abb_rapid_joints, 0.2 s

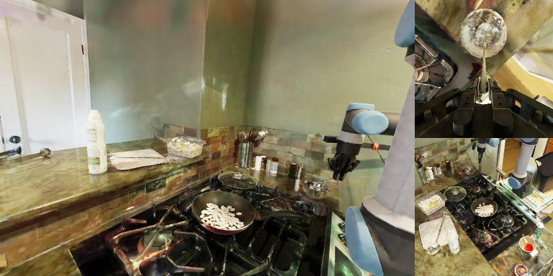R joints -260 -94 123 -124 -87 -34, 221 -398 160, 6 -7 -100, -71 -71 1, 15. Camera 258 483 414, 60 -78 -19, -78 -62 7
MoveAbsJ [-259.6,-94.0,123.2,-123.8,-87.3,-34.4], vmax, fine, tool0;
g_MoveTo 15.5;

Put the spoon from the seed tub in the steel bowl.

MoveAbsJ [-259.8,-92.8,124.6,-126.1,-87.3,-34.6], vmax, fine, tool0;
g_MoveTo 0.0;
